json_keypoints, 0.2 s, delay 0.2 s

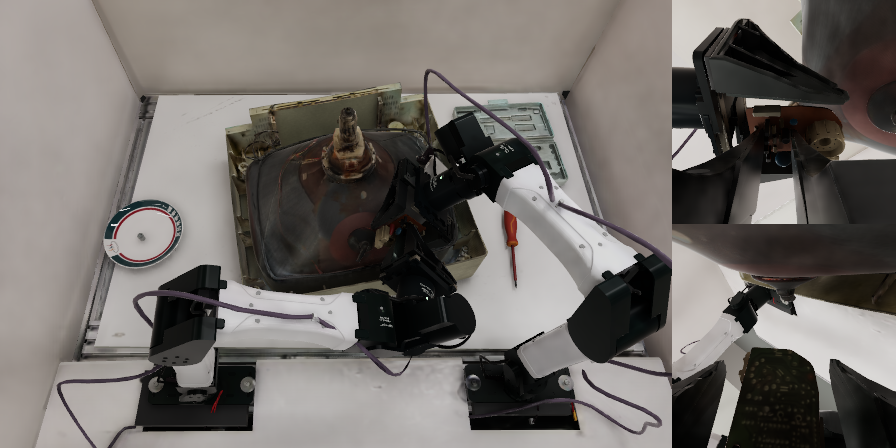R 212 -55 239, -4 69 -72, -23 -71 -66, 79. L 191 -79 263, 92 -26 -30, -7 64 -76, 24. Camera -172 37 964, 48 1 -87, 0 -100 -1
{"right": {"points": [216.7, -137.6, 326.3, 223.3, -19.5, 272.5, 200.4, -90.3, 206.4]}, "left": {"points": [80.6, -48.1, 299.1, 189.3, -65.1, 246.4, 192.4, -93.1, 279.8]}}

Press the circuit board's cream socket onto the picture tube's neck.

{"right": {"points": [216.0, -138.1, 327.4, 222.9, -21.9, 271.9, 201.7, -89.0, 209.0]}, "left": {"points": [80.6, -48.1, 299.1, 190.2, -72.6, 255.6, 191.6, -85.4, 270.9]}}
